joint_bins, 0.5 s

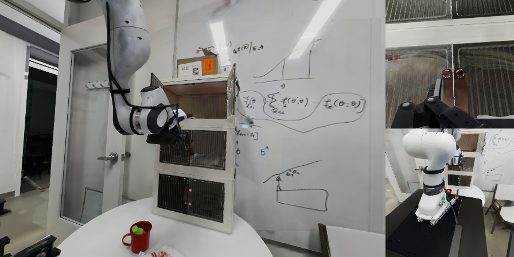R joints -6 41 1 -118 -9 206 5, 735 -22 424, 72 1 -69, 0 100 0, 87. Camera 104 -374 514, 91 41 2, 41 -91 4

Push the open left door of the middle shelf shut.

128 128 128 128 128 127 128 254
